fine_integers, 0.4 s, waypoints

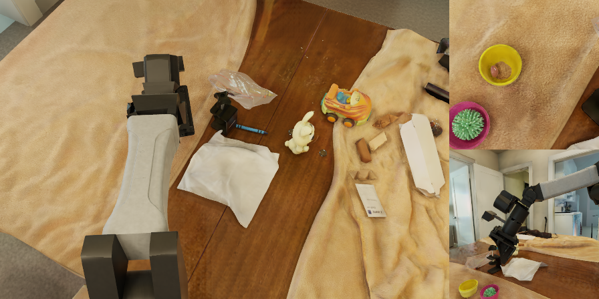R 409 292 112, 43 38 -82, 67 -74 1, 39. Camera 142 -6 752, 40 25 -88, 53 -85 0
40874,29185,11207,-26224,-10151,-8272,3881

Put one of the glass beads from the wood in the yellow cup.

44264,13548,11852,-25027,-9726,-9897,4068
